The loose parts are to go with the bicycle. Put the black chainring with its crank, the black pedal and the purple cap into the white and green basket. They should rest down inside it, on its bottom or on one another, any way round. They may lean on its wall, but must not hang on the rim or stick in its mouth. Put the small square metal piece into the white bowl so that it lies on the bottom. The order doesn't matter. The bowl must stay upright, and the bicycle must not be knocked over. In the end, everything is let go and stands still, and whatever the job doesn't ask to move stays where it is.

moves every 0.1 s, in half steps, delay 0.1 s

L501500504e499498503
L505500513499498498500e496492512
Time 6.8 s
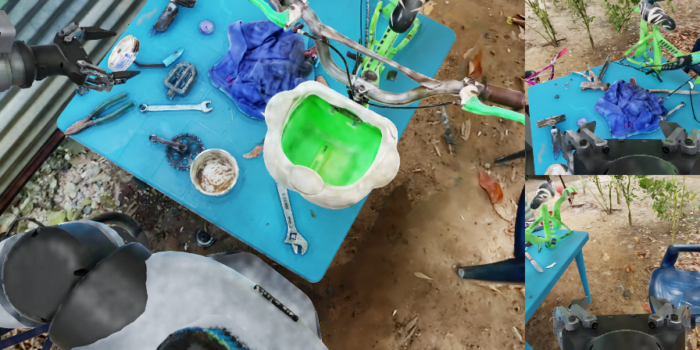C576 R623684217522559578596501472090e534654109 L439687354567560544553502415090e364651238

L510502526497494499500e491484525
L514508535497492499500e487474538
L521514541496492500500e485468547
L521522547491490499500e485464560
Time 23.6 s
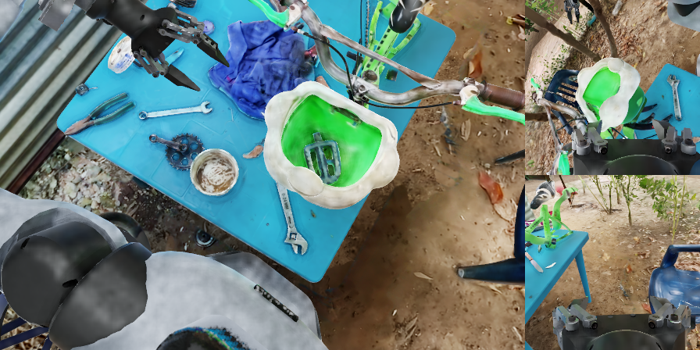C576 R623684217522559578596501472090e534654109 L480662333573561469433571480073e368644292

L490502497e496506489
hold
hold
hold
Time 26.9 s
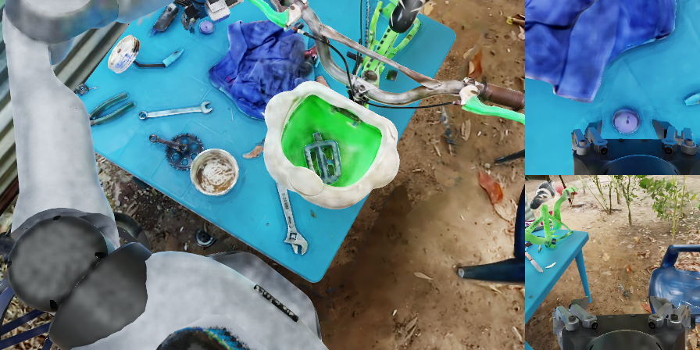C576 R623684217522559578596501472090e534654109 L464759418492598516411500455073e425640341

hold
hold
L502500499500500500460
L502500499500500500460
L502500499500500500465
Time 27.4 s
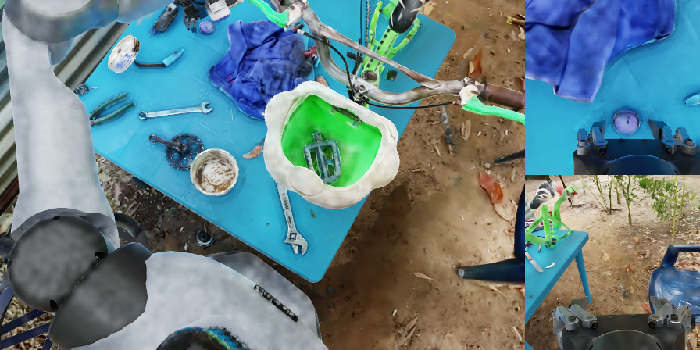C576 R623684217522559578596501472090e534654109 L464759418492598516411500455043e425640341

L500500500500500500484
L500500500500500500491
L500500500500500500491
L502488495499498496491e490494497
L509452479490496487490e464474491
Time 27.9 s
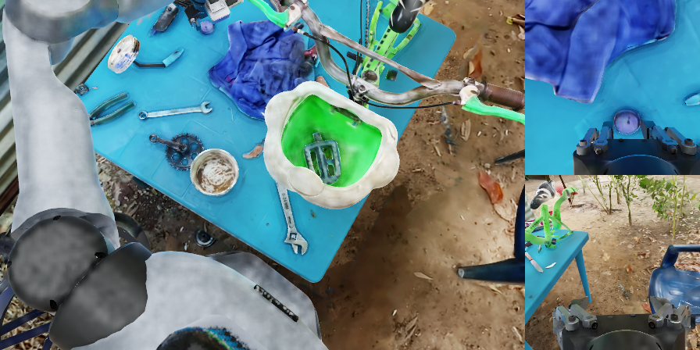C576 R623684217522559578596501472090e534654109 L465758417493599515411500455038e421638340

L515400457482492473490e427454480
L532348435479492459490e394440461
L548308405476500447490e371444438
L562276376477510438490e361462416
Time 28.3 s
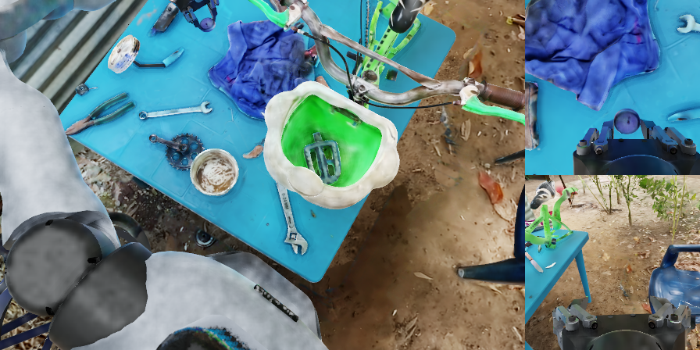C576 R623684217522559578596501472090e534654109 L470731403519598498415516449038e404631331

L563258352484520433490e361490396
L555254331491530430490e372522386
L540270320499536434490e393550384
L520302326508538441490e421566394
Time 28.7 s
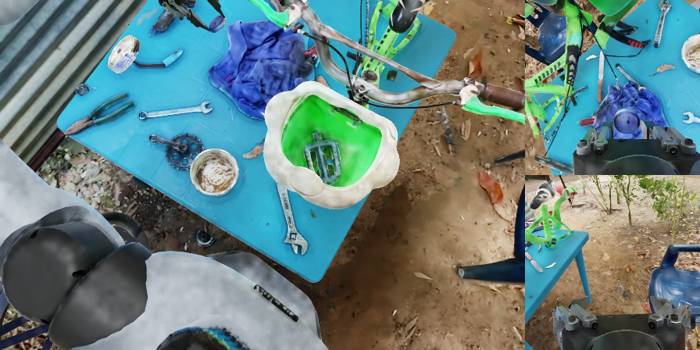C576 R623684217522559578596501472090e534654109 L480683369561577481424551461038e380633312

L510344343515536451490e447576411
L506392375513528462490e470570437
L502440424511518478490e485544463
L499478470505508491490e497518486
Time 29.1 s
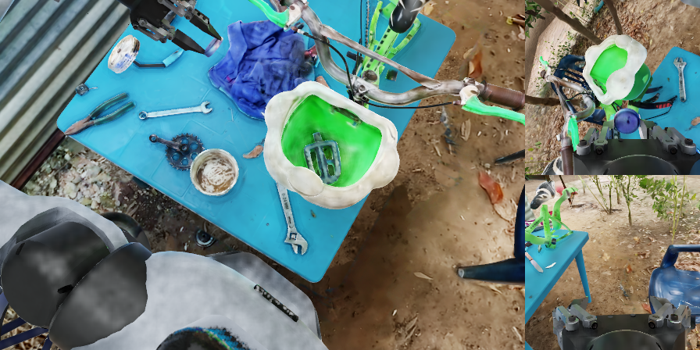C576 R623684217522559578596501472090e534654109 L482660344575560473435573480038e371643297

L500494494
hold
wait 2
L504500500501500504490e502496506
L518498497506504509490e509482522
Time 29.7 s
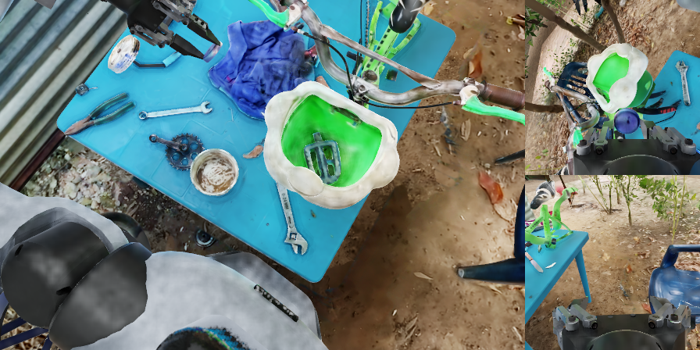C576 R623684217522559578596501472090e534654109 L482659343575560472435574481038e371643298

L540494488510512515490e520462544
L561492480515516522490e532442565
L575492472519520527490e547426578
L584496462525522529490e563414582
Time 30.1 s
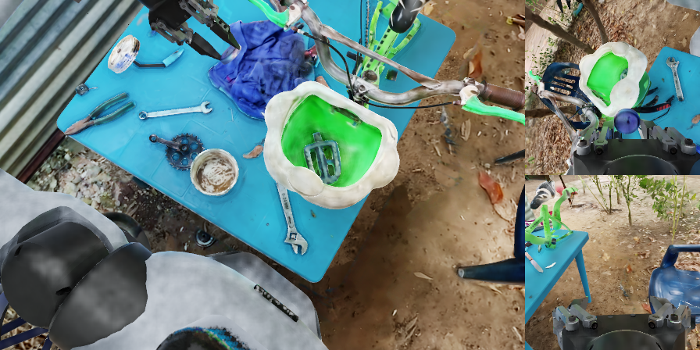C576 R623684217522559578596501472090e534654109 L493657340563573472424564495038e378633309

L590500455527524530490e579408584
L591502448532526530490e595400580
L593508441533528530490e609398573
L588512434535528527490e616404559
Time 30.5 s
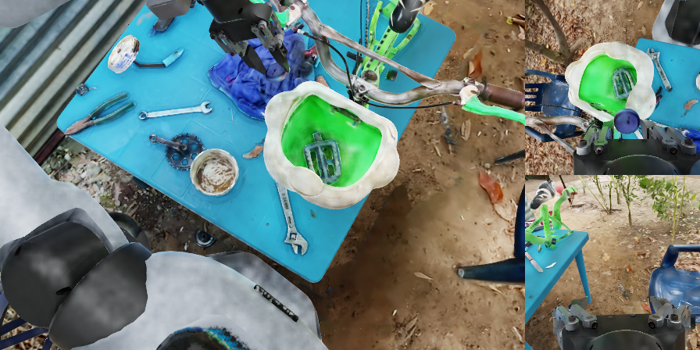C576 R623684217522559578596501472090e534654109 L513657330541589481413544522038e396615324

L581518433535526523490e619412545
L572520432532526520490e616422531
L560522435528524515490e607434519
L547520446523520510490e590448509
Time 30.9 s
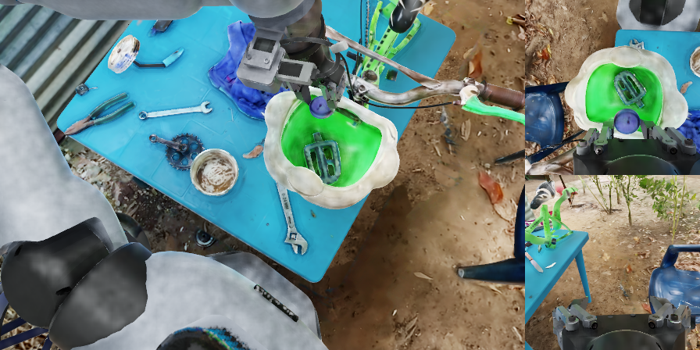C576 R623684217522559578596501472090e534654109 L529660317526597497414524545038e417599332

L532516457518516508490e568464503
L519508473510510504490e544478502
L508504488e517492500
L504502499
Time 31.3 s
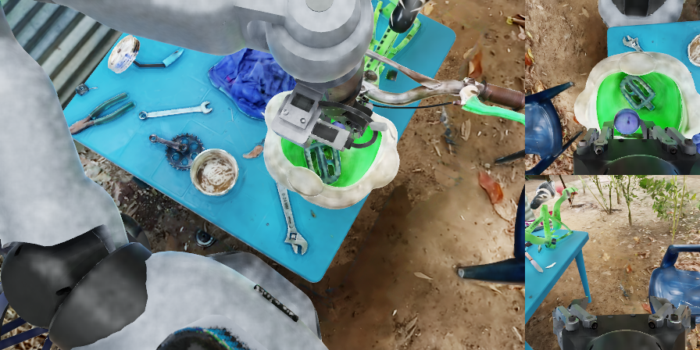C576 R623684217522559578596501472090e534654109 L533662311522598503417517553038e428593333

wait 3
L503522503e505504502
L506574509501496502490e511516511
L500632506e521532520
L491662495e522542523
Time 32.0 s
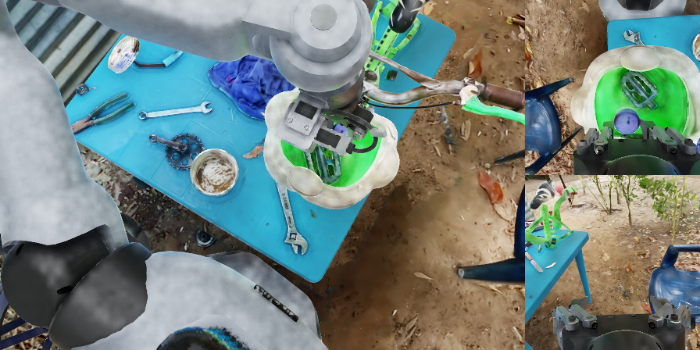C576 R623684217522559578596501472090e534654109 L536675313523597505416517551038e430595334

L482652481497504503490e520542522
L480604478e512530514
L488546486e505514507
L498510494
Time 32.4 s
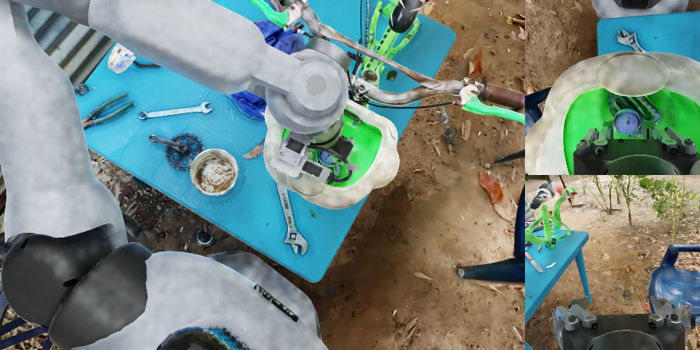C576 R623684217522559578596501472090e534654109 L533696311522598503417517553037e433601337

hold
hold
hold
L500500500500500500514
L500500500500500500514
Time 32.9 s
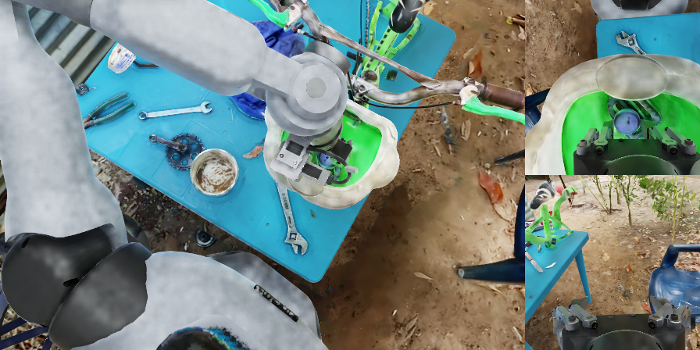C576 R623684217522559578596501472090e534654109 L533697311522598503417517553039e433601338

L500500500500500500510
hold
hold
hold
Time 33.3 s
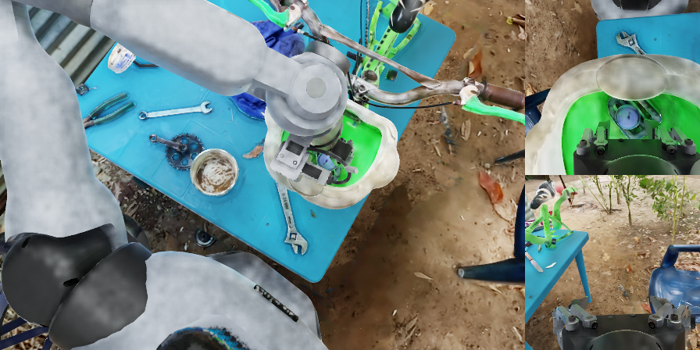C576 R623684217522559578596501472090e534654109 L533697311522598503417517553049e433600337

L502462506e491490495
L506378510500498500500e480468482
L509306507e470450473
L511326500503502492500e474458474
L509412501503502492500e486480486
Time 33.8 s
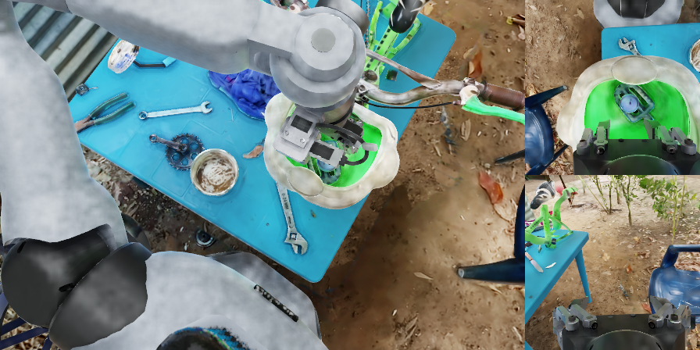C576 R623684217522559578596501472090e534654109 L533668310521598503417517553049e430595334

L503478503
hold
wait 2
L496498501496496500500e494504500
L491492506486482497500e475518502
